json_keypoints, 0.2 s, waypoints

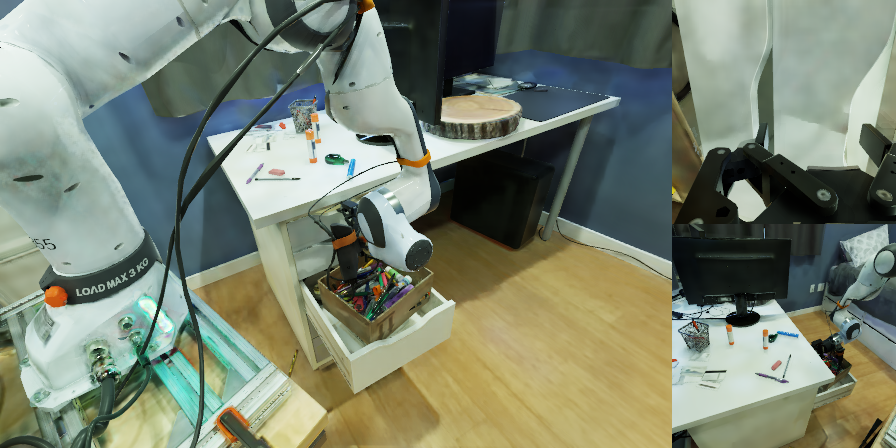R 528 51 -104, 33 89 -32, 11 30 95, 88. Camera -33 -487 432, 58 59 -57, 66 -74 -9
{"arm": {"points": [488.3, -55.5, -65.5, 521.8, 35.2, -154.9, 534.0, 67.3, -52.3]}}

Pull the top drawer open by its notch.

{"arm": {"points": [496.0, -37.8, -70.1, 528.2, 51.0, -161.8, 541.4, 85.3, -60.1]}}
